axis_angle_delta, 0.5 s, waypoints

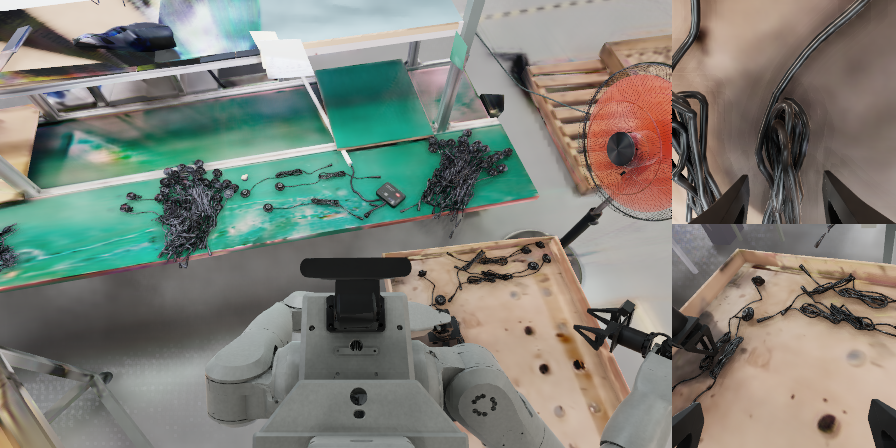R 216 -686 155, 59 65 -49, 59 -76 -29, 89. L 236 -330 -98, 4 -25 -97, -12 96 -25, 41. Camera -94 17 1286, 50 2 -87, 0 -100 -3

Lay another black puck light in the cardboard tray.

right position: 0.0 0.0 0.0
left position: 1.9 2.2 9.8; rotation: 0.20 0.09 0.98 2.5; gripper: 4.4
